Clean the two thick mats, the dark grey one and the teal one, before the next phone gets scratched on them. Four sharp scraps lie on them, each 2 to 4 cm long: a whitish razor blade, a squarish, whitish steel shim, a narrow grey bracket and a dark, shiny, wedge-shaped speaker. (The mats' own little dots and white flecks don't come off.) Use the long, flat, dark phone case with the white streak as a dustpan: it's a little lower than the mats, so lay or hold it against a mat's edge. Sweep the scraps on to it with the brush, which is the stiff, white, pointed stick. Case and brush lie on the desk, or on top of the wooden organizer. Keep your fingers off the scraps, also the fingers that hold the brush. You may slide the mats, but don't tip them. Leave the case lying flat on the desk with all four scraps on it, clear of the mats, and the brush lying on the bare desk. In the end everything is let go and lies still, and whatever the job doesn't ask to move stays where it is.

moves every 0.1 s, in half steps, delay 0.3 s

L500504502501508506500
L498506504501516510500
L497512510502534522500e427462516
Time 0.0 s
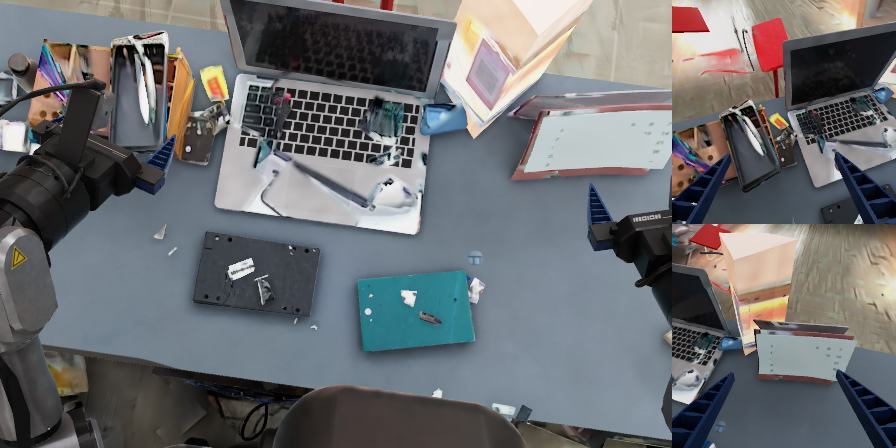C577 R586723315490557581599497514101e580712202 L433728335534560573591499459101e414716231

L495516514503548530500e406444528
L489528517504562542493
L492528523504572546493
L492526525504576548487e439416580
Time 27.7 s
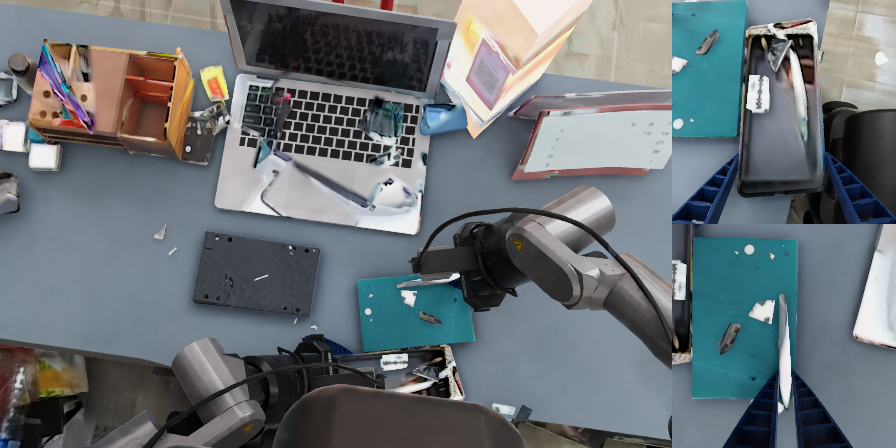C577 R539784292469595495486501599012e593686247 L502788255558581507511501401081e410715215

R508502435
R506502435
R507504439
R505504443e521502460
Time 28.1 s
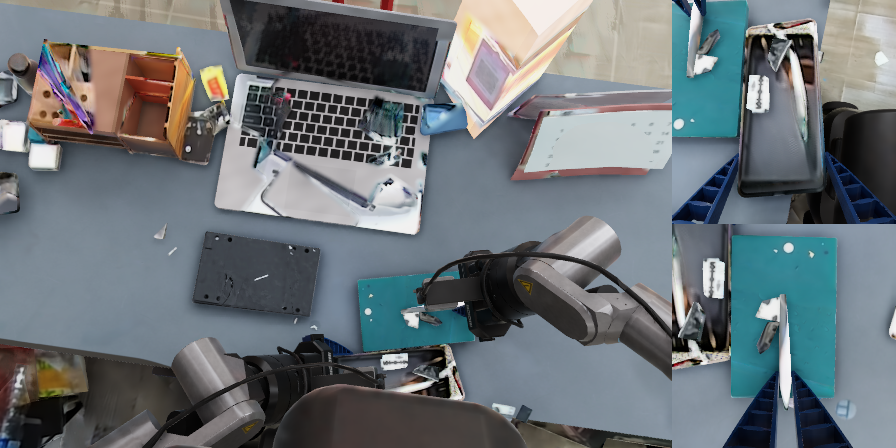C577 R541784281470595495487501599012e598684241 L502788255559581507511501401081e410715215

R504504455e513504469
R503504466
R502496482
R501490492
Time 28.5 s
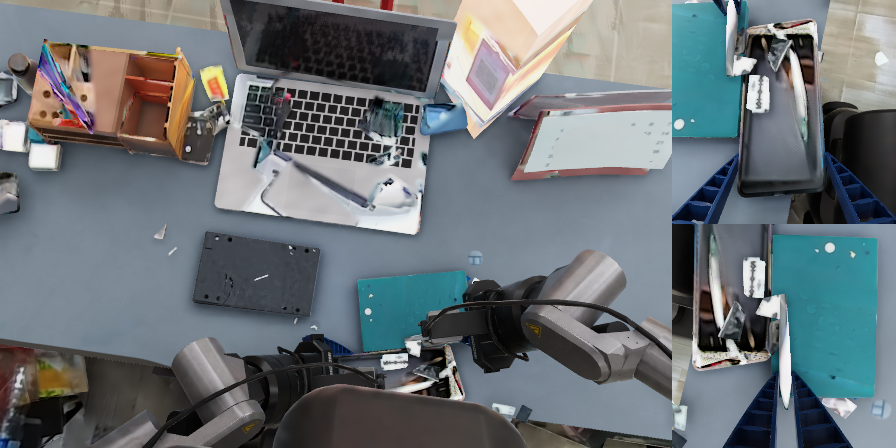C577 R541784272469595495486500599012e602683235 L502787255559581507511501401081e410715215

R505474512
R509460529
R509464537
R509476533
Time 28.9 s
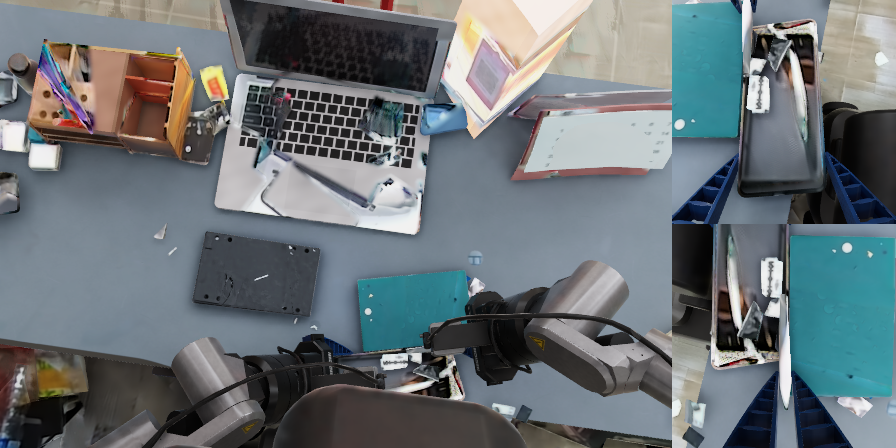C577 R542782269470595493486503599012e604682234 L502787255559581507511501401081e410715215

R508490517
R505496510
hold
hold
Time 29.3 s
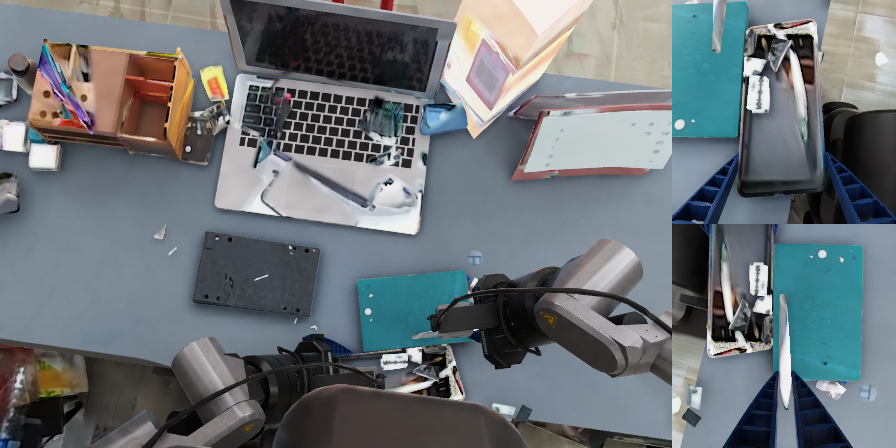C577 R544776275470595494486502599012e604680235 L502787255559581507511501401081e410715215

R494510499502498498500
R490520495 L500498500
R485532489500498498500
R487538487
R491530491
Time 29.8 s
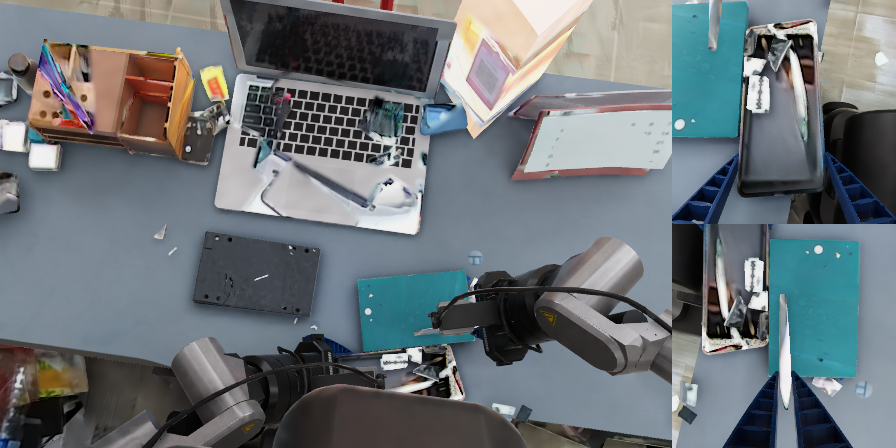C577 R543778275471595495485501599012e603681236 L502787255559581507511501401081e410715215

R495518494
R499508494
R499502490
R500502482
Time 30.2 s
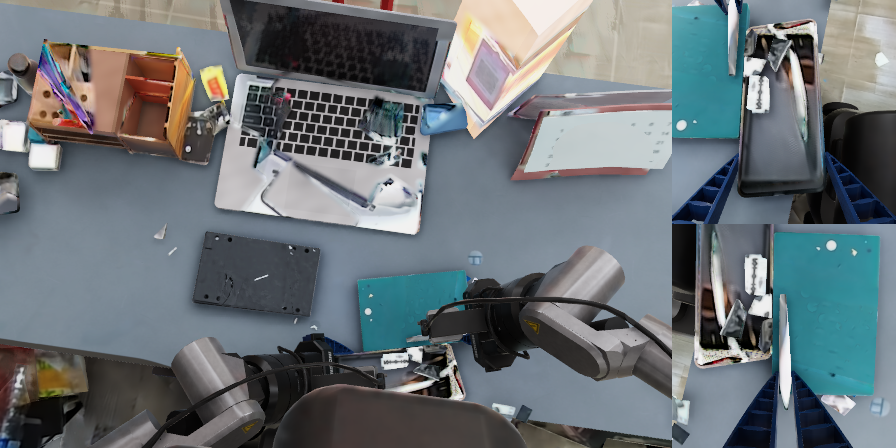C577 R542784274471596494485501599012e602684236 L502787255559580508511502401081e410715215

R502502474
R502502476
R502504480
R501496490
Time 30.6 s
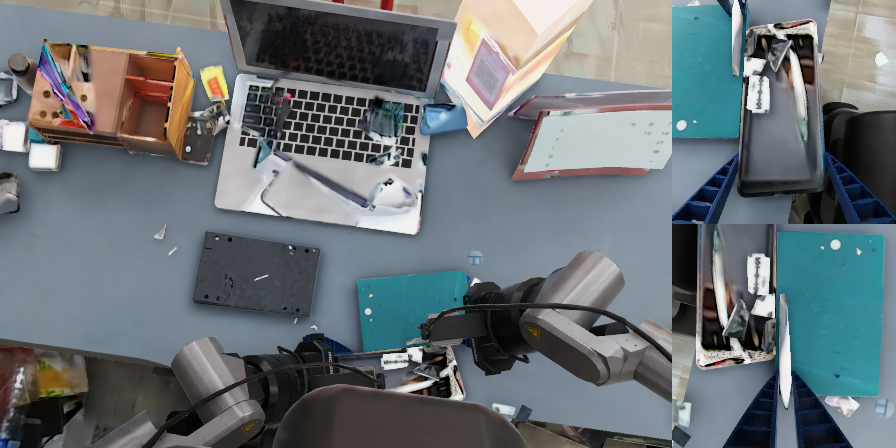C577 R542784272471596495485501599012e602684235 L502787255559581508511502401081e410715215

R500488496
R503474514
R509460529
R511464535
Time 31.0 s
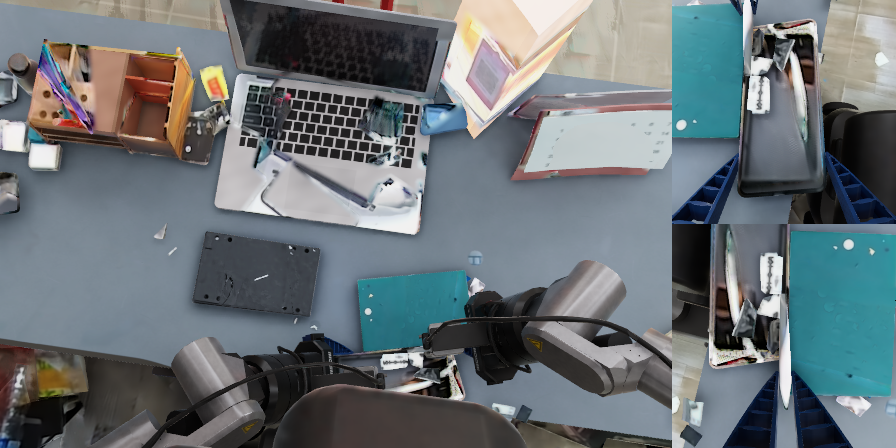C577 R543783269471596494485502599012e603682234 L502787255559581508511502401081e410715215

R511476531
R506490518
R503496510
hold
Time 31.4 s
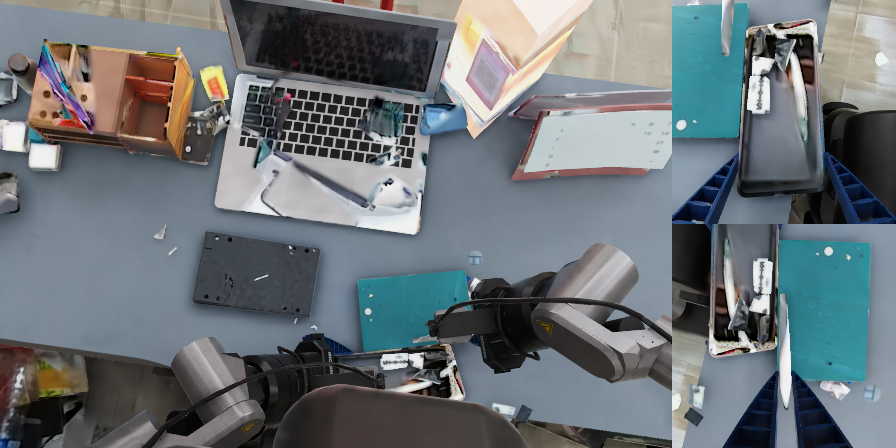C577 R544777274471596494485502599012e604680235 L502787255559581508511502401081e410715215

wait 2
R504500502500506498500 L500494498
R506500503500514498500 L499490494
R515500507502528500500 L491482489500496498490
R521500506502542500500 L481478486500492498490
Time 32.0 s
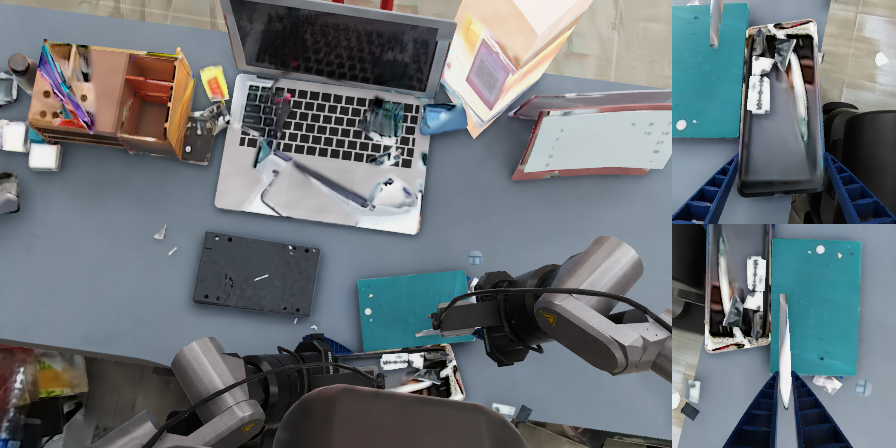C577 R545776275472596495487502599012e605679235 L502787255559581507511501401081e409714214

R530502503500554500500 L455478492500482500490
R533500505500562500500 L438478497500472500490
R536500501500566500500 L406488508498462500490
R534500495502564500500 L389494518498456500490
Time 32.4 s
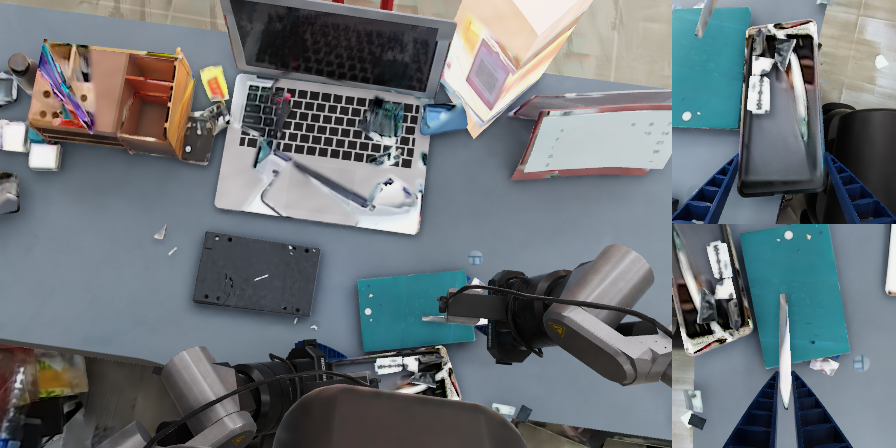C577 R549776277472596504517501599012e607678231 L498783253559580511517502401081e405711208

R535502487502564500500 L374500525500452502490
R533502485500566502500e507510445 L374500525500450502490
R532502477500564502500e505514441 L372502527498452502490
R534502471500566500500 L372502533498452500490
